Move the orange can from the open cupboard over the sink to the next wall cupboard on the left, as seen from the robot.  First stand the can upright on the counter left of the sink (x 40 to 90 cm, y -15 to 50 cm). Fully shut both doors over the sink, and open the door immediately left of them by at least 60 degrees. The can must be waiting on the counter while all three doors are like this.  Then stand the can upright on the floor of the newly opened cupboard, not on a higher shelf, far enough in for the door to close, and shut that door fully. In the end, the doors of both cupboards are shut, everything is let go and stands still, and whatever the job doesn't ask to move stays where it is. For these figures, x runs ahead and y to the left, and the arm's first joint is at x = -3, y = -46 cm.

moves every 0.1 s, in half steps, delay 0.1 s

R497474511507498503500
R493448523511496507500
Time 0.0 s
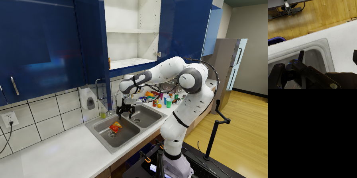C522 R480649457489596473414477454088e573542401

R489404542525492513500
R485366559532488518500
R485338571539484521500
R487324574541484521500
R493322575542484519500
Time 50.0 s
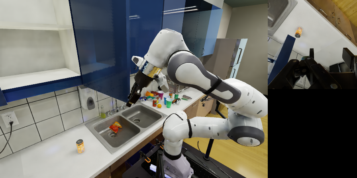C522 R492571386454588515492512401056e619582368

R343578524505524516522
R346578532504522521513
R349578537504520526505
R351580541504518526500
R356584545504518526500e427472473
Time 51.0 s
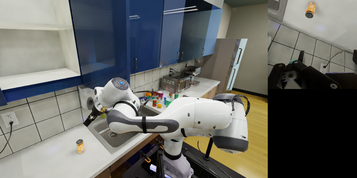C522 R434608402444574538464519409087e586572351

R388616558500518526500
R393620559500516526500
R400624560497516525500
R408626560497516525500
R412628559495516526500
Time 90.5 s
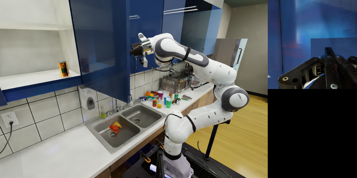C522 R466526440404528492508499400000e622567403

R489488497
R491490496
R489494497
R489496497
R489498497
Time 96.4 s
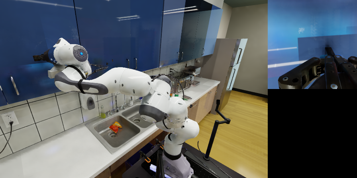C522 R365525433413512547452499412000e523559377

hold
R528498485502500499540
R556494470502500499540
R599490448502500499540
R632492432501500497540
R632498437501502497540
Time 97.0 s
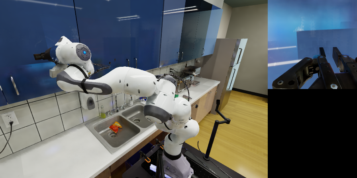C522 R371522427412511547453499412025e529558373

R622504450501502497540
R586512479502506496540
R556512503502508496539
R536512516502508496530
R526508519502506496522
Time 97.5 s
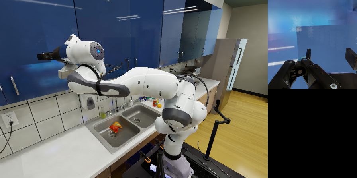C522 R385521417411512545455499411066e545557366

R524502516502506499513
R525498513
R520500506
R514502500
R508504497
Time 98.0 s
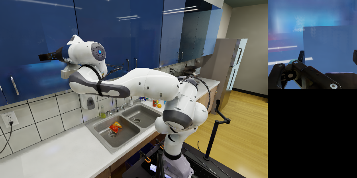C522 R388521420413512547452500412088e546558364

R503502498
hold
hold
hold
hold
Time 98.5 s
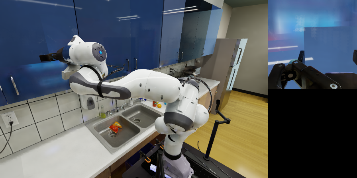C522 R389522419413512548452500412088e546558363

hold
hold
hold
hold
hold
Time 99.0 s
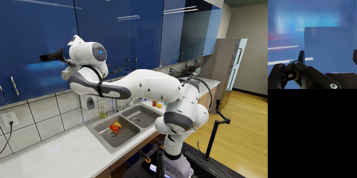C522 R389522419413512548452500412088e546558363

hold
hold
hold
hold
hold
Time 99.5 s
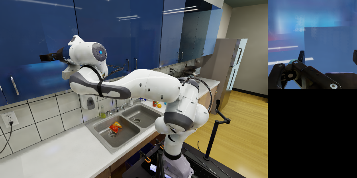C522 R389522420413512548452500412088e546558363

R496498498
R496498498
R496498498
R498498497
R498498497
done
